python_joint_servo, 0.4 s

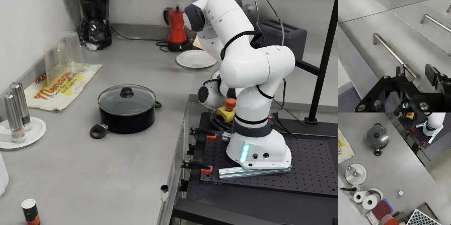R joints -53 61 -21 -117 -105 144 111, -16 -518 -92, -61 -52 -60, 64 12 -76, 39. Camera 91 1143 947, 14 -84 -53, -99 -16 0
arm.servo_j([-0.928, 1.063, -0.364, -2.040, -1.838, 2.519, 1.942])
arm.gripper.move(0.039)

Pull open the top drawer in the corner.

arm.servo_j([-0.903, 1.084, -0.377, -2.021, -1.829, 2.495, 1.943])
arm.gripper.move(0.040)
